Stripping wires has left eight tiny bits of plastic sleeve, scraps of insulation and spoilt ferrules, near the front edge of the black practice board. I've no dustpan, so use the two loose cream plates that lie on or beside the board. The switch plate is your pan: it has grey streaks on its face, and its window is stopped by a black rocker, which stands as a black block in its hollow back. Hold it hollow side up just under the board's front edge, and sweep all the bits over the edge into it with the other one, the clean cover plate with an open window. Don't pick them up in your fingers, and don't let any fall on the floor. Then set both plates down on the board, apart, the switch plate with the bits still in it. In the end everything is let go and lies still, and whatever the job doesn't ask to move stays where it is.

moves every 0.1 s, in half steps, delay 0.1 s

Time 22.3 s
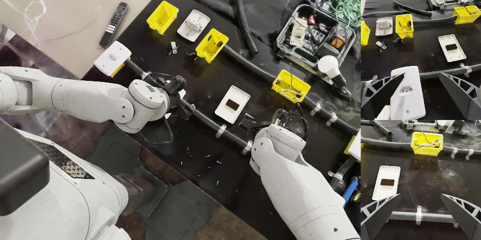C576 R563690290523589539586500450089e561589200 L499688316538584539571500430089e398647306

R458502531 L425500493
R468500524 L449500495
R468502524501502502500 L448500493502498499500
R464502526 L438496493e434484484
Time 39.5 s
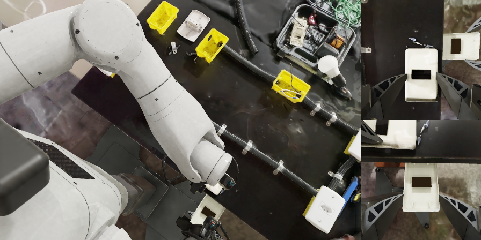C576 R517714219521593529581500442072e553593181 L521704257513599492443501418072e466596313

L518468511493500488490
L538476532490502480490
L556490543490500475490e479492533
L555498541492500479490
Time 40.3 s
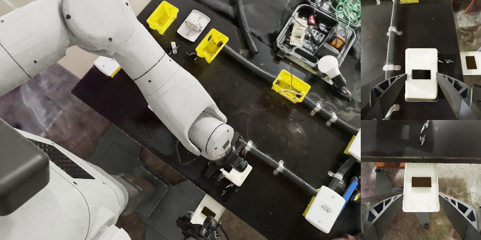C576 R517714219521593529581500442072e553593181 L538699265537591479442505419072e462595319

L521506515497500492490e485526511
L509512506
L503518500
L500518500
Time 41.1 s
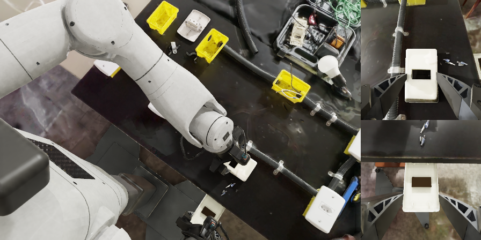C576 R517714219521593529581500442072e553593181 L542703268541588478442506419072e460600320

L496512501e490520503
L496512501
L496510501
L496506501
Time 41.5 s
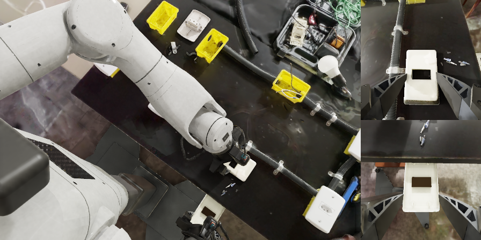C576 R517714219521593529581500442072e553593181 L542704268541588478442506419072e459602320

L496504501
L496504501
L496504501
L497504500
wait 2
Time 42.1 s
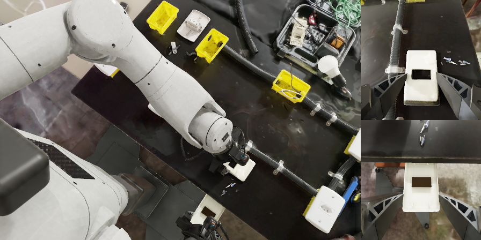C576 R517714219521593529581500442072e553593181 L542705268541588478442506419072e459603320

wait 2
R503500498 L492502489
R508500494 L485502476501500502490
R506500495 L477502465
R506502498 L472502458
L472502458
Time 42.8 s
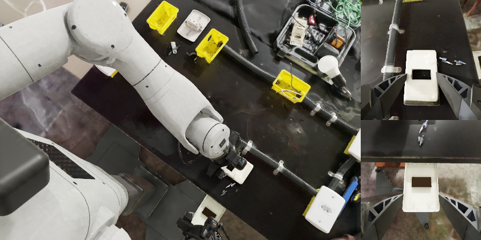C576 R517714219520593529581501442072e552592179 L540705265541589479442507419072e459604319

L474500462e490524500
L476500463e489526498
L476500460
L476498463500500503490
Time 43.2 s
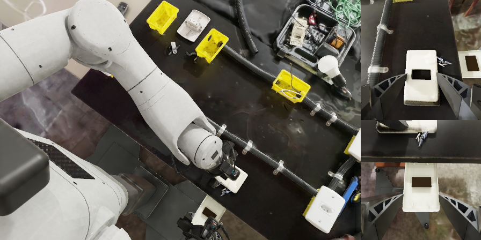C576 R518714219520593529581501442072e552592179 L535705258541589479442507419072e458607319

L476498463
L477498462
L476498460e491524494
L477498462e491524494
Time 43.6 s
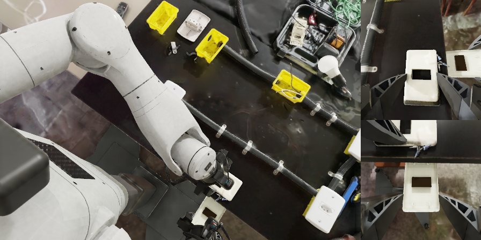C576 R518714219520593529581500442072e552593180 L530705252539590480442507419072e457610318

L482498469
L489498478
L496490491
L502484499
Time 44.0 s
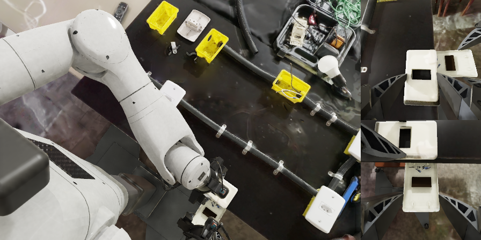C576 R518714219520593529581500442072e552593180 L527706247539590479442506419072e456613318

L505480504
L508480507
L506482505
L508482504
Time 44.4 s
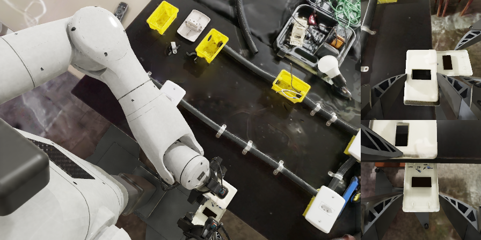C576 R518714219520593529581500442072e552593180 L526703247538590479442506419072e456612318

L509482506
L508486504
L508490504
L507492502
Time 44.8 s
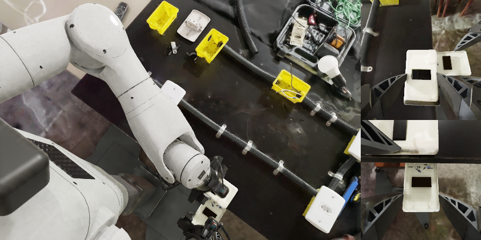C576 R518714219520593529581500442072e552593180 L526702248538590479442506419072e456611319

L507492502
L506494501
L506494501
L506496501
L503496500
hold
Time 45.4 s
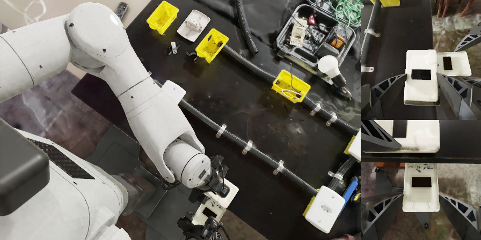C576 R518714219520593529581500442072e552593180 L527701248539590479442506419072e455611320

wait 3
R487500482 L483500520
R474500464 L464502539
R469486458 L451506555500500503490
R476470468 L448504558
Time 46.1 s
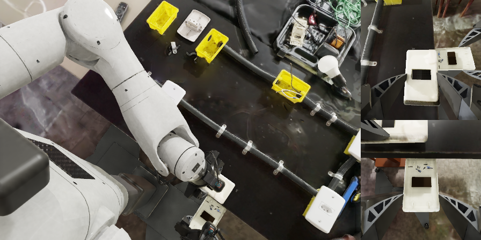C576 R515713215521593530581500442072e552593179 L523701252539589478442505419072e452609324

R486468478 L459504549
R494460492 L458504548
R501448502 L452504550498500501490
R504452505 L457504546
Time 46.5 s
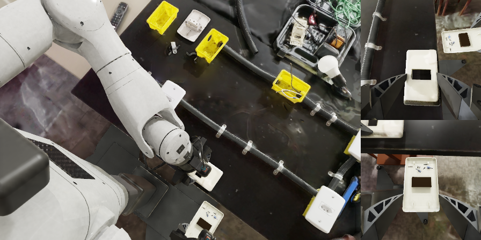C576 R513706212520594529582500443072e546585169 L514701262538589477442504419072e444606332

R522470526 L458504548
R534484550502500499490 L452504550500500503490
R535488551 L460506547
R532496551503500498490 L480514527
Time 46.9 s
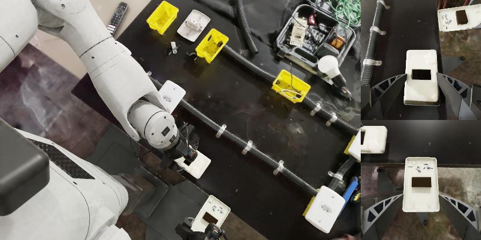C576 R518701218521593529582500442072e539579162 L505702271537590477442503419072e436602337

R536502556503500498490 L490524510
R536500556506498498490 L491528504
R536502553 L493518500
R540504558503500498490 L496508498
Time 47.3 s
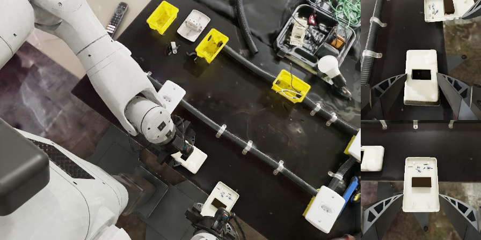C576 R524701227522593531581500442072e541582164 L503705274537590477442503418072e434602338

R538502556 L498504497e493508500
R530504545 L498502497
R526506536502498499490 L496502498
R522504533
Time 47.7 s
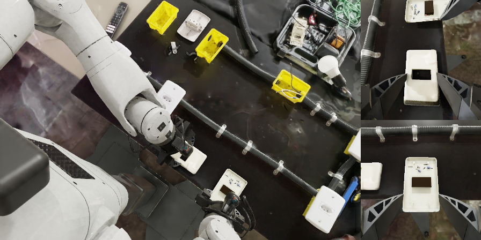C576 R531702237523592532581500442072e546586169 L503706273537590477442503418072e433603338

R516504525502498499490
R514504522
R508502511
R505506506
